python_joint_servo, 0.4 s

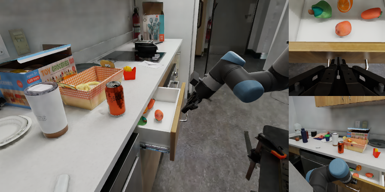R joints -224 -71 136 -173 -61 -57, 508 -137 -63, 52 16 -84, 30 -95 0, 1. Camera 293 496 359, 51 -72 -47, -83 -56 -4
arm.servo_j([-3.905, -1.234, 2.382, -3.028, -1.071, -0.989])
arm.gripper.move(0.001)

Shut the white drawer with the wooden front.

arm.servo_j([-3.792, -1.085, 2.252, -3.173, -1.030, -0.842])
arm.gripper.move(0.000)
